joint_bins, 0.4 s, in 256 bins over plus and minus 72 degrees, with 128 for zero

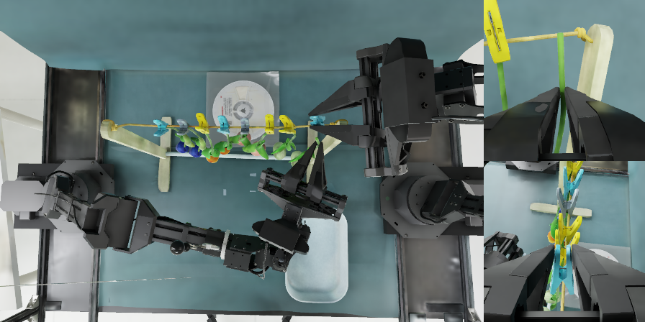R joints -30 -14 -25 26 80 -32, 108 -109 529, -1 81 -59, 99 7 9, 12. L joints -11 42 -43 108 84 -106, 84 -125 405, 91 -27 31, -35 -90 24, 3. Camera 7 -20 975, 10 4 -99, 1 -100 -3

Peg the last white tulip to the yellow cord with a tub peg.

128 128 128 128 128 128 34 130 126 132 128 127 126 0
